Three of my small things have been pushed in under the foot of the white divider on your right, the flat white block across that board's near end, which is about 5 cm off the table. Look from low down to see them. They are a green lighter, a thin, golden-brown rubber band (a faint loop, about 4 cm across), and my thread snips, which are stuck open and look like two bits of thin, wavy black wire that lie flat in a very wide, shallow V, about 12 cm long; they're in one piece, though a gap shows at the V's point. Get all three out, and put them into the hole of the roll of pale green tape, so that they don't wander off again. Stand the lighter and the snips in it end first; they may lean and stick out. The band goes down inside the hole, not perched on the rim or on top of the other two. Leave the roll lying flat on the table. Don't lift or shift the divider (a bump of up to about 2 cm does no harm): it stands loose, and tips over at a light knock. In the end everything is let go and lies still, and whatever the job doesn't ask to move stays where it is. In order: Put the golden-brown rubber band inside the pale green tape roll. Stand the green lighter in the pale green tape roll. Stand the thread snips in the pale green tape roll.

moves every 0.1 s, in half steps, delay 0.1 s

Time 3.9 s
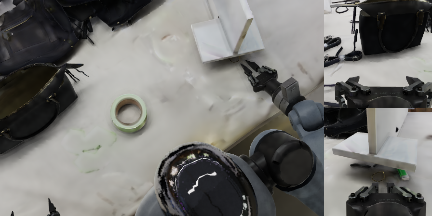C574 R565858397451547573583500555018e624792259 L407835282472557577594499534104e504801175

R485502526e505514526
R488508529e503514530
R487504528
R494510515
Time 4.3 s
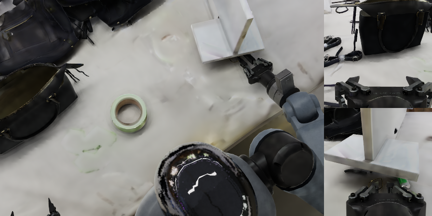C574 R562859403452547574584500554018e624796264 L407835282472557577594499534104e504801175

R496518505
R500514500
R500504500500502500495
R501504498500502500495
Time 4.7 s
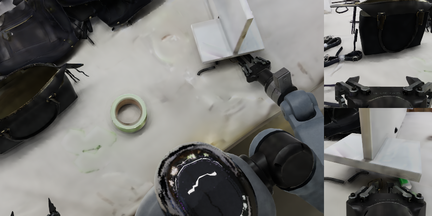C574 R562861404452547574584500554017e624797266 L407835282472557577594499534104e504801175

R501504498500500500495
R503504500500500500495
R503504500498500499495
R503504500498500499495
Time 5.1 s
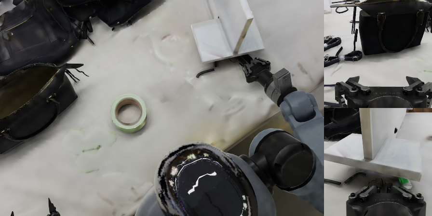C574 R561861404452546574584500554011e623798266 L407835282472557577594499534104e504801175

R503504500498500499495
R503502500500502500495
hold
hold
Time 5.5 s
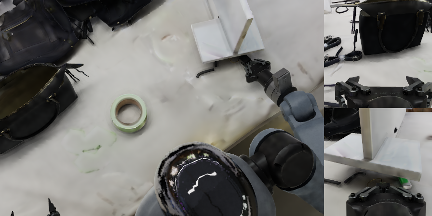C574 R562861404452547575584500554001e623797265 L407835282472557577594499534104e504801175

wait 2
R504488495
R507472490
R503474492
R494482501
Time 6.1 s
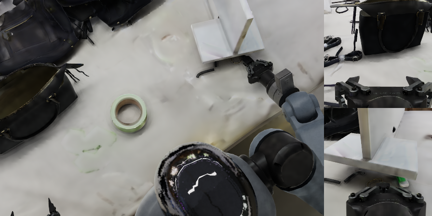C574 R563859403453548574585500553001e624796264 L407835282472557577594499534104e504801175

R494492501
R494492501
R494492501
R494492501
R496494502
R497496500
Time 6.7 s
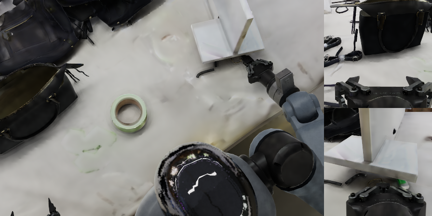C574 R563858403453547574585500553001e624796264 L407835282472557577594499534104e504801175

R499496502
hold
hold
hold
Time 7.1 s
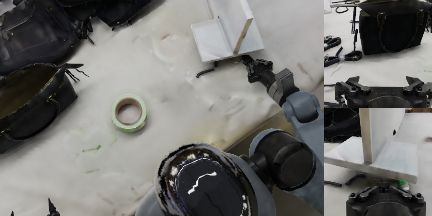C574 R563858403453547575584500553001e624795263 L407835282472557577594499534104e504801175

hold
R491490473497500498500
R484480445494500495500
R484484455
R472484464497496498500
R459484459494496495500
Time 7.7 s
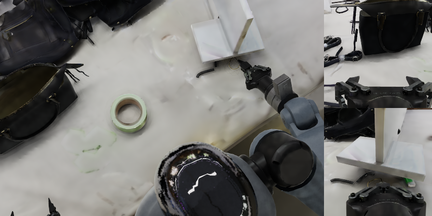C574 R560855396453550573584500554001e624791258 L407835282472557577594499534104e504801175

R451482453492494494500e513474490
R442480461495492494500e516482502
R435484466495492494500
R428482466494492495500
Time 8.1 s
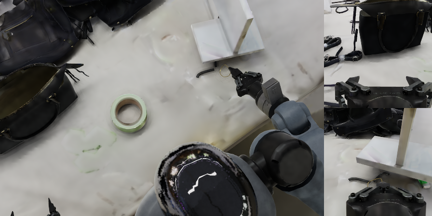C574 R551852388453556569582499557001e626788257 L407835282472557577594499534104e504801175

R453486479497494498500
R450486483497494498500e512502524
R444490478495494494500e515508536
R423480472494490495500
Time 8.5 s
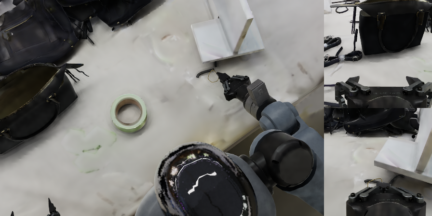C574 R541850383453560565580498560001e627789260 L407835282472557577594499534104e504801175

R447486480495492496500
R448484483497494498500
R441490478495494494500e507520553
R425482473494490495500e508526572
